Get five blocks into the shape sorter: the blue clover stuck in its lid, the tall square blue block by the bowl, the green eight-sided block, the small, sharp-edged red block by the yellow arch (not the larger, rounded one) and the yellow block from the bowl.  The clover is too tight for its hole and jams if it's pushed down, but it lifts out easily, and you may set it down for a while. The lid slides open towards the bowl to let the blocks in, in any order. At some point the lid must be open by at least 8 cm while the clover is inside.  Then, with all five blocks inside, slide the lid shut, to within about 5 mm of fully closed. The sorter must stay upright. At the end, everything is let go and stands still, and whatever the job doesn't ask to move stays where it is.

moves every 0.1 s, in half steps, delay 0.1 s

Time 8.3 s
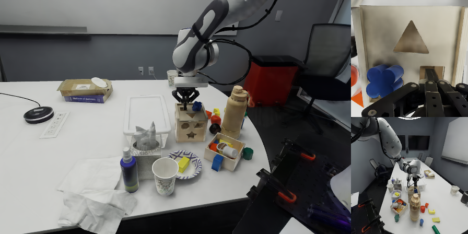C534 R514620444502600498400502494000e570480372

R500510483504502504500
R508500456504502504500
R511496431
R515492411
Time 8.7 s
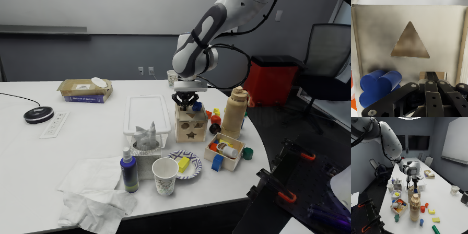C534 R513623443502600499400502494000e569483373

R515484400
R516478396
R517476420
R520476445
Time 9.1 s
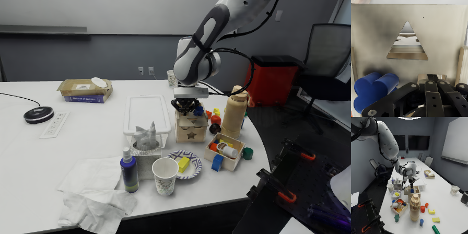C534 R513625432502600499400502494000e568479369

R519458471501492504500
R519440485501482504500
R517414492501468504500
R519392493500456503500
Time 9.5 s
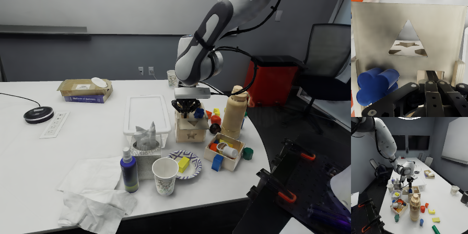C534 R513621428501600499400501490000e569475367

R531394492500446500500
R541402491500442500500
R555430489500442500500
R567456486500440500500
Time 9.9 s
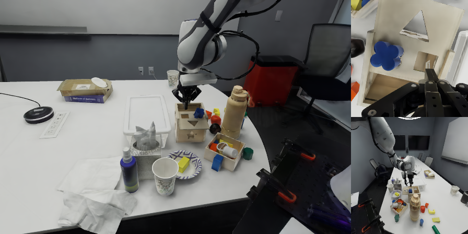C534 R513610430500600500404500471000e574468365

R571476485500444500500
R567488483500450500500
R557490484500456500500
R539490485503468500500
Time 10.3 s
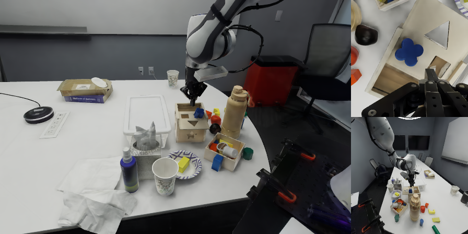C534 R521606431501600498416500445000e580464365

R531488487504472502500
R529488486504474502500
R530488488504474504500
R533488491504476504500
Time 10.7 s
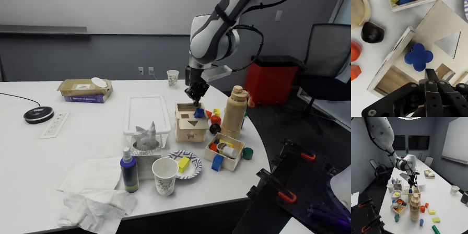C534 R525606431502600498424500435000e582463366

R536488491504476504500
R533488491504478502500
R524488488504482502500
R517486486504488502500
